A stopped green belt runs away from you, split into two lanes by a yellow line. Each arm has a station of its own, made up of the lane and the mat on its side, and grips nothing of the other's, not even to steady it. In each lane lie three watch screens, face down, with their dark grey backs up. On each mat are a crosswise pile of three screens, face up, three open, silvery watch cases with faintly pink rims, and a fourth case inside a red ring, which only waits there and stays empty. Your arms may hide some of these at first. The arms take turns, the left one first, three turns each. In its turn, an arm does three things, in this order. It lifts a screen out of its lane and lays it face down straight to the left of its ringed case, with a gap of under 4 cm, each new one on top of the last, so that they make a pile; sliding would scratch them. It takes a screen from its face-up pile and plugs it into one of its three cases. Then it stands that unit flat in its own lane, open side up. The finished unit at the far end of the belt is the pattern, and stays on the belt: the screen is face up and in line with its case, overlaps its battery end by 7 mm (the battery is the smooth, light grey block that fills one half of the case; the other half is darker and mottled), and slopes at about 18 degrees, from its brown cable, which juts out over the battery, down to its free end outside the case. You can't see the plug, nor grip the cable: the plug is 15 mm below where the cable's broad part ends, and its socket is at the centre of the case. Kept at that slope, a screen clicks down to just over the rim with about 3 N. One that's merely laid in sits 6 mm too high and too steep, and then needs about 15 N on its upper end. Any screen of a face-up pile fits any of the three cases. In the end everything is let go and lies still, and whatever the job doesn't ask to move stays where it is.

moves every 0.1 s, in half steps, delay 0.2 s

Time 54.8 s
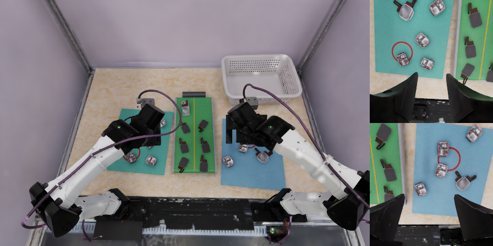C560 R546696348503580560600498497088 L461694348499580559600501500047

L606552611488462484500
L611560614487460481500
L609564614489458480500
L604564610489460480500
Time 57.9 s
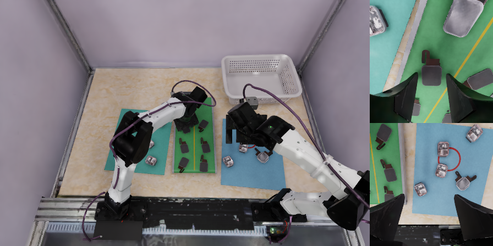C560 R546696349503580560600499497088 L492732380487592536593499536047

L498504499
L498504499
L497504501
L498504499
L498504499
L498504499
L498504499
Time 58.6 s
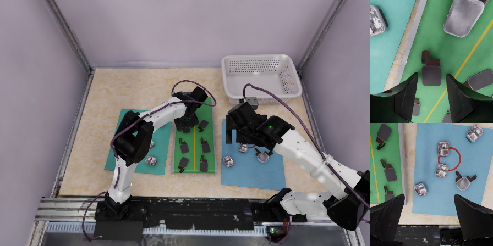C560 R546696348503580560600499497088 L492732380487593535593500536047

L498504499
L498502499499500502472
L498502499499500502472
L496502499499500502480
L496502499499500502487
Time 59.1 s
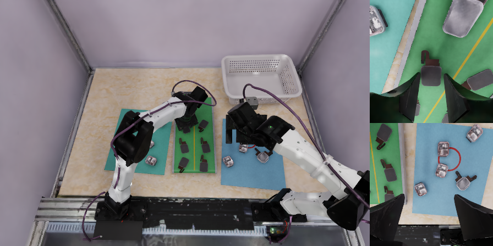C560 R546696348503580560600499497088 L492732380487593535593499536036

L496494499499500502487
L496484499499500502487
L496466499
L494448498
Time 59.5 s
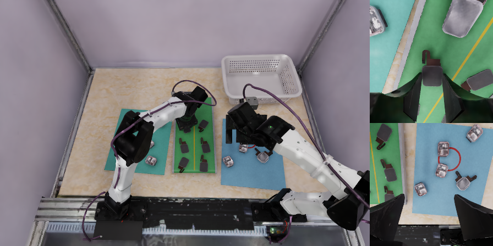C560 R546696348503580560600499497088 L492732380487593535593500536033

L490436497500498500490
L487428496503494499490
L455440482503478499490
L424450468505462497490
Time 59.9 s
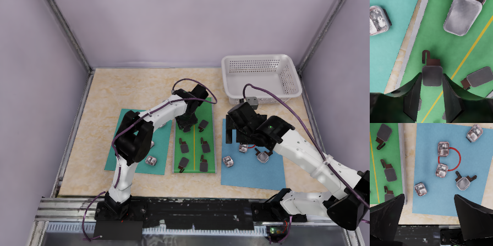C560 R546696348503580560600499497088 L492729379485593533593502536033

L379452450508438496490
L346448437512422495490
L332444435516410497490
L328448434520404498490
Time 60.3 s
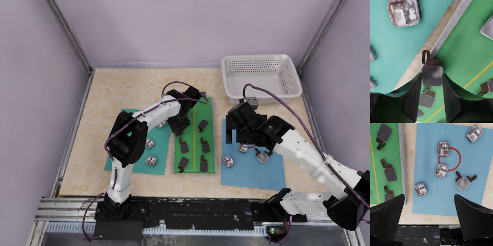C560 R546696348503580560600499497088 L480729373478594525585506552033

L329458432517402499490
L328468426514402502490
L329478424513402504490
L330486422511404504490
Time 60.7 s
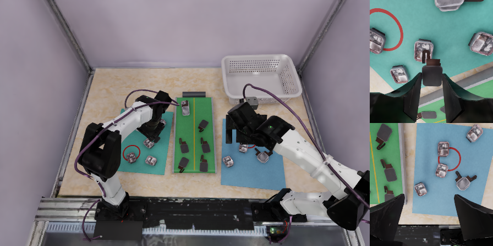C560 R546696348503580560600499497088 L450725361468594514548504588033

L340500421509410505490
L351512426509418505490
L392524443509440505490
L426532462509458505490
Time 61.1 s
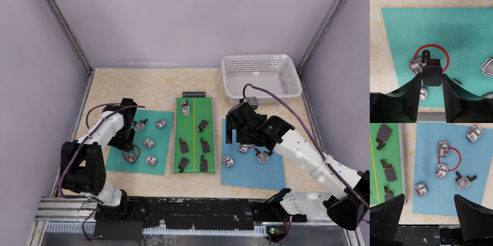C560 R546696348503580560600499497088 L426726351464593499505503600033

L464532489511478505490
L482530505513490506490
L491528510513496506490
L492528506509498505490
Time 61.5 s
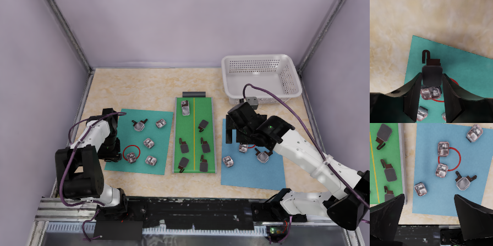C560 R546696348503580560600499497088 L415732343465593490483504598033

L492520504507498504490
L492514506507498504490
L492506504507498504490
L493502502505498506490
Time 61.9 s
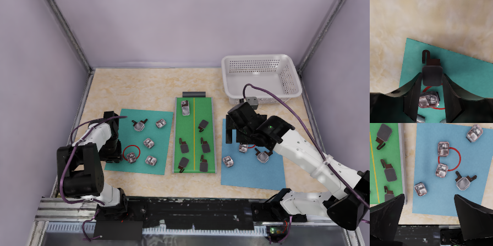C560 R546696348503580560600499497088 L415737344465593492482502598033

L494498498505498506490
L493498496503498505490
L493498496
L493498496
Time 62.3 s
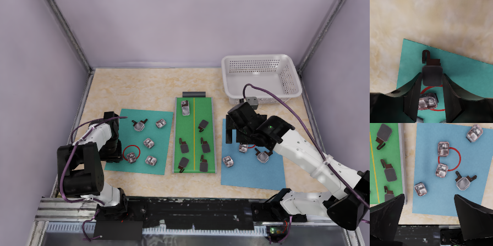C560 R546696348503580560600499497088 L415737345465593493482501598033

L493498496
L493498496
L493498496
L493498496
L493498496
L493498496501498504514
L493498496501500504514
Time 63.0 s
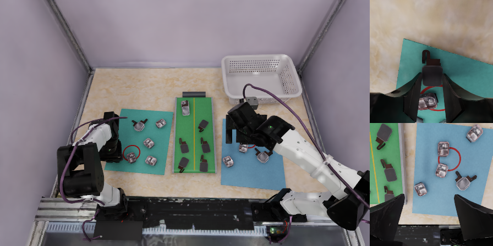C560 R546696348503580560600499497088 L415737345465593493482500598033

L493498496501500504512
L493498502
L494488505
L494478505
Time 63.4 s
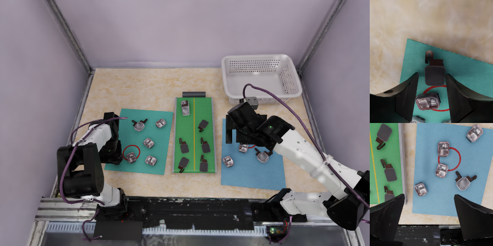C560 R546696348503580560600499497088 L415737343465593492482502598046

L494456505
L494434505505500504500
L496418511506504502500
L500414515504508501500
L507434523496532499500
L518456531489554496500
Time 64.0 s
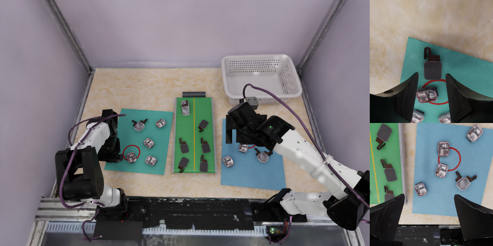C560 R546696348503580560600499497088 L414731345464593494481499598046

L528474551483586493500
L540484567478610491500
L550490583477626487500
L556488591480634483500
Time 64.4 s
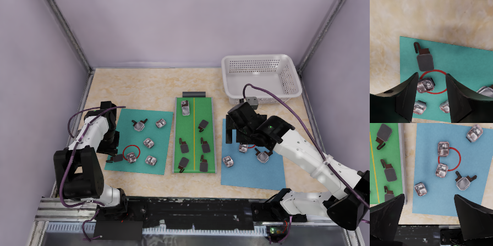C560 R546696348503580560600499497088 L415726351463593498508506600046

L560488596481638481500
L561488594481640479500
L564488596481642479500
L566488592481642479500
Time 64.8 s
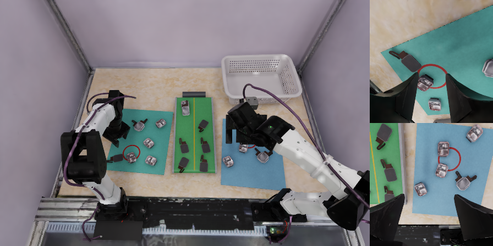C560 R546696348503580560600499497088 L422726363471595505562515577046

L566488590481642479500
L567486586481642479500
L569488576479640479500
L567490569477638478500
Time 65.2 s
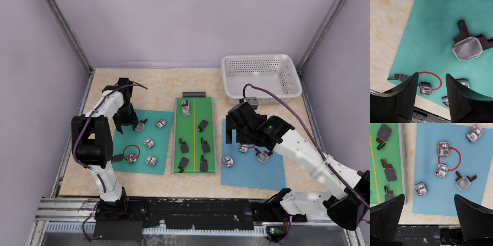C560 R546696348503580560600499497088 L429727378483598510596514525046

L559498552479620481500
L553506539483604482500
L541514517486572485500
L533516508492550487500
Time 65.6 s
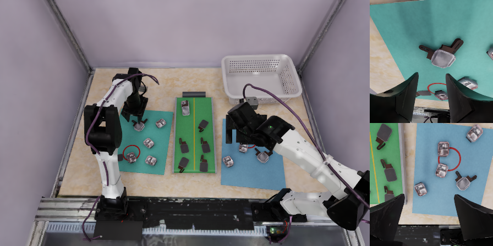C560 R546696348503580560600499497088 L434728388492599508596510475046

L527516506495532488500
L527514508500522487500
L527514508502516488500
L527514506502512488500
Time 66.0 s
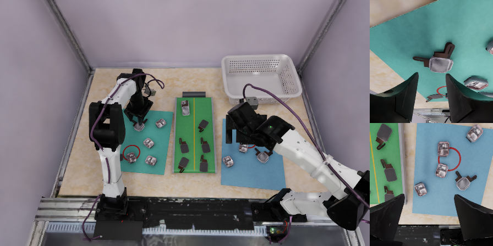C560 R546696348503580560600499497088 L435732388495600502589506455046

L526512504501510490500
L525508506501510490500
L525506506501510490500
L526504504501510490500
